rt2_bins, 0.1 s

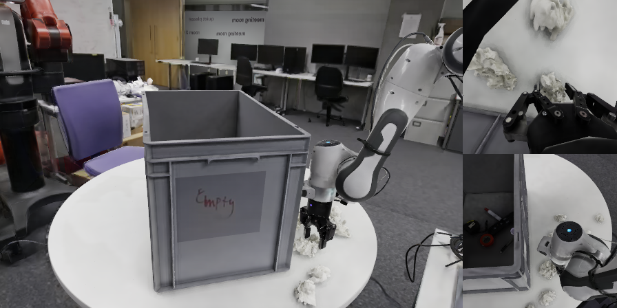R 467 43 19, -3 1 -100, -93 36 3, 64. Camera 185 886 649, 56 -74 -37, -78 -62 5

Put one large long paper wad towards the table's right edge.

0 128 128 128 128 128 128 189
